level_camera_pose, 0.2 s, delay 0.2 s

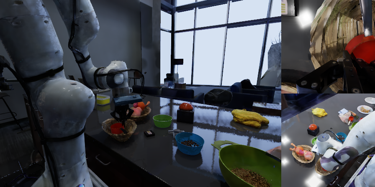R -103 325 701, 2 100 1, -91 3 -41, 4. Camera 370, 0 21 98, 100 2 0
R474581425502600501409503459004

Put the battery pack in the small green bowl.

R474582426502600502409503460024
